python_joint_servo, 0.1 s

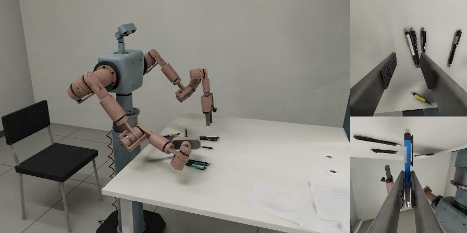R joints -56 96 123 -48 41 120 62, 432 -80 106, -29 93 -25, -95 -31 -4, 8. L joints -132 -88 138 -100 -32 116 -59, 488 226 100, 14 -8 -99, -1 -100 8, 42. Camera 944 -1676 852, -32 88 -34, 94 34 0
right.servo_j([-0.984, 1.679, 2.141, -0.839, 0.715, 2.099, 1.077])
right.gripper.move(0.008)
left.servo_j([-2.298, -1.540, 2.405, -1.745, -0.557, 2.022, -1.031])
left.gripper.move(0.042)

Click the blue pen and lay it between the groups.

right.servo_j([-0.881, 1.704, 1.986, -0.871, 0.624, 2.075, 0.999])
right.gripper.move(0.000)
left.servo_j([-2.296, -1.531, 2.397, -1.747, -0.563, 2.017, -1.020])
